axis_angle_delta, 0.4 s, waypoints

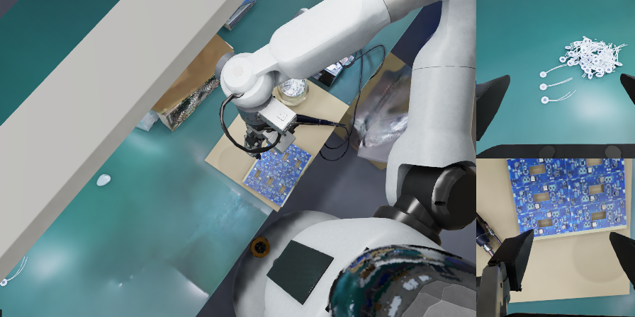R 280 -198 115, -25 2 -97, 8 100 0, 69. L 541 461 226, 76 -29 -58, -36 -93 -2, 98. Camera 192 42 1032, 14 -18 -97, -80 -61 0

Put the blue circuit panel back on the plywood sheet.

right position: 0.2 -0.1 0.5; rotation: -0.43 -0.78 -0.44 0.7; gripper: 7.0
